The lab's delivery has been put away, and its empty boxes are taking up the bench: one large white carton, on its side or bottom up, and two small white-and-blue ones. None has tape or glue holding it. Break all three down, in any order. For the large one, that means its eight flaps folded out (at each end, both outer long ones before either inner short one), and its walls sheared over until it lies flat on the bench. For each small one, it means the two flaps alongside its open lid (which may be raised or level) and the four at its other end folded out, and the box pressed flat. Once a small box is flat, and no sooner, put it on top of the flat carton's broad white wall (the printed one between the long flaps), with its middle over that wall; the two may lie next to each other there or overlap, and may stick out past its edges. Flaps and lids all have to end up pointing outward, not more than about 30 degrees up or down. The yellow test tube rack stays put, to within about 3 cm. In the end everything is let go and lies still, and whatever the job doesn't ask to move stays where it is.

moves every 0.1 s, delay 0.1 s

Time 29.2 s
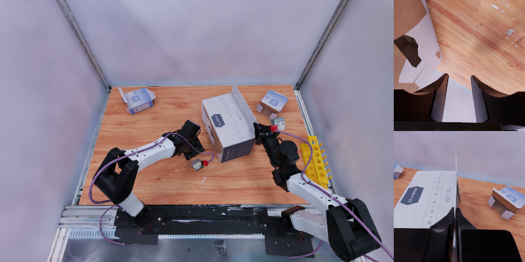C558 R556683375471490595596500529003 L489721375529586541416544467040

L501497502
hold
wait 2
L512502504502500492500
L523503507504501485500
L534505511506501479500
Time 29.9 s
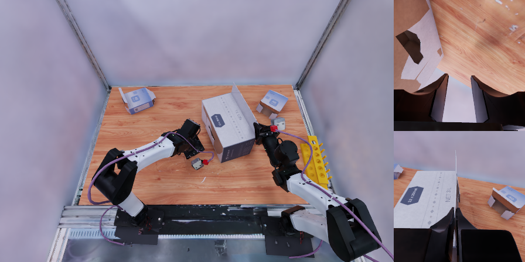C558 R556683375471490595596500529003 L490719376531585543417546468040

L540512509506502475500
L543520508504502475500
L543524506503502476500
L537520504502502480500
L533517501502502485500
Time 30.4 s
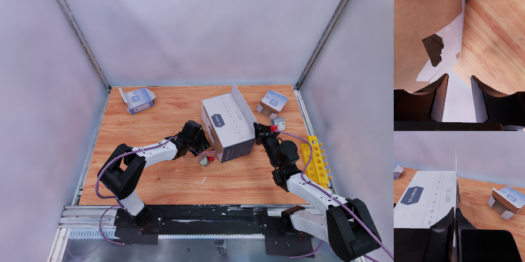C558 R556683375471490595596500529003 L499721382548572551430566473040

L529516499501502489500
L524517497499502492500
L519520495498502495500
L516518495498502496500
L516516495498502496500
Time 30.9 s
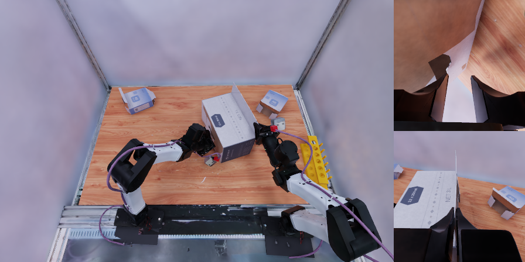C558 R556683375471490595596500529003 L506725384553567552435572475040

L516516495498501496500
L515516495498501496500
L516514496498501496500
L514511497499501496500
L513508497499501496500
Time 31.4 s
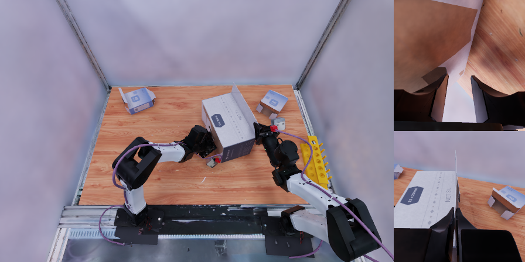C558 R556683375471490595596500529003 L508729384553567551435571474040

L513505497500501496500
L513503497500502496500
L513503497500502496500
L513503497500502496500
L513502497500502496500
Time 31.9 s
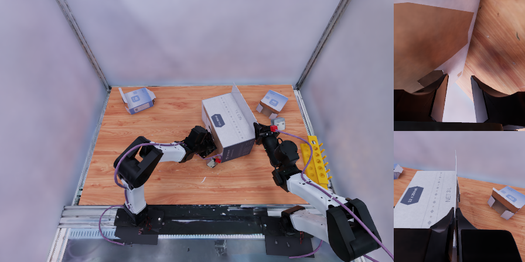C558 R556683375471490595596500529003 L508731384553567551435571473040

L512500497500502496500
L511497497501503496500
L510496497501503497500
R498500499 L508497496501503498500
R498500499 L507497496501503498500
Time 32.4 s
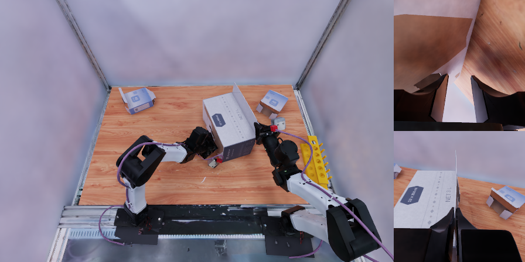C558 R556683376472490596596500528003 L509732384553567552437572472040

R498500499 L507497497500503498500
R497500498 L505498497500503499500
R496500498 L504498498
R496500498 L503498498
R497500498 L503498498
R497500498 L503498498
R497500498 L503498498
R497500498 L503498498
R497500498 L503498498
R497500498 L503498499
R497500498 L503498499
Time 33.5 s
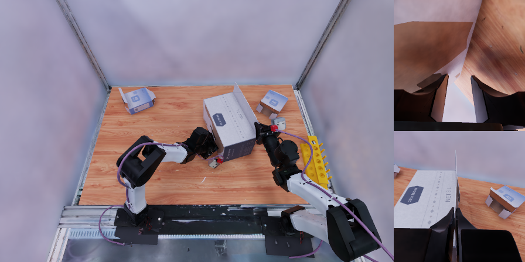C558 R557683376473491596596499527003 L510732384554566552437573473040

R496500498 L502498499
R496500499 L502499499
R496500499 L501499499
R496500499
R496500499
R496500499
R496500499
R496500499
R496500499
R496500499
R496500499 L492494496
R496500499 L483490493
R496500499 L483480485
R496500499 L484470480
R497500499 L482476488501495502500
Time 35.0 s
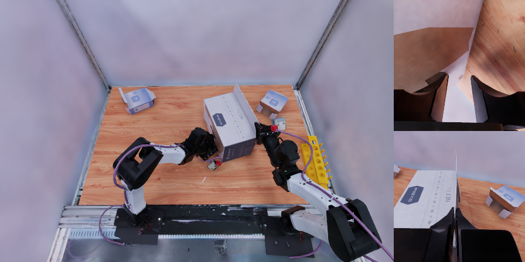C558 R557683376473491596596500527003 L511728380561564547438575477040

R498500499 L478492494499492505500
L484501503500492504500
L486508507500491504500
L489510508500491504500
R499501499 L489510508500491504500
R498501499 L491512509500491504500
R498501499 L493514509500491504500
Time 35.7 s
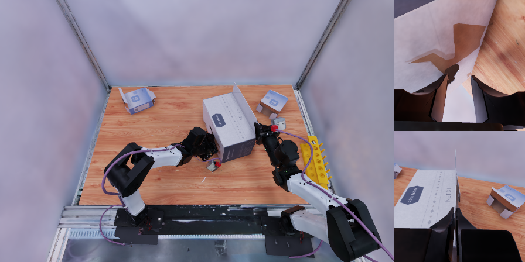C558 R557683375472491596596500528003 L511723376562563546438576479040

L494515510500491504500
R498501499 L494514510500491504500
R498501499 L493511510500492503500
R497501499 L492507511501492503500
R498501499 L490501513502491502500
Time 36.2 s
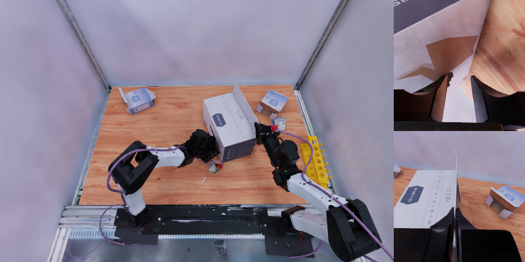C558 R557683376473491596596500527003 L513727376561565545437574478040

R498501499 L489500513502491502500
R498501499 L489500514502491502500
R498501499 L489500514502491502500
R497501499 L490500513502491502500
R498501499 L490499512502492502500
R498501499 L490499511502493502500
R498501499 L490498509502494502500
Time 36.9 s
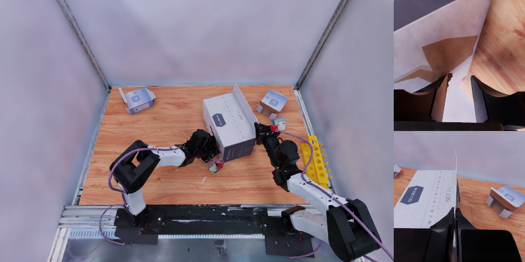C558 R557683376473491596596500528003 L513727377560565547437574477040

R498501499 L491498508502495502500
R498501499 L493499505501496502500
R498501499 L494500503500497501500
L495501502
L496502500
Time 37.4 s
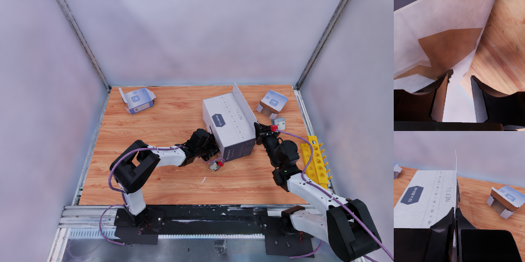C558 R556683375472491596596500528003 L511726379557565551437574475040

L497502499
L499502498
L499502498
L499502498
L499502498
L499502498
L499502498
L499502498
L499502498
L499502498
L501504499
L503505500
L505507500
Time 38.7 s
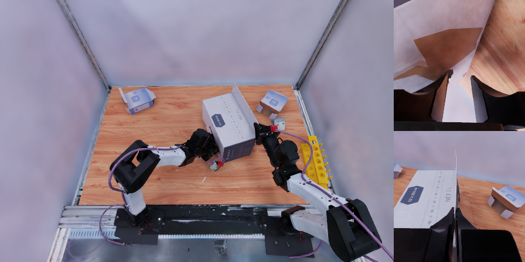C558 R556683375472491595596500528003 L511727379556565551437574475040

L507509501
L507509502
L506508503
L505504502
R502501500 L505503502
R502501500 L505503502
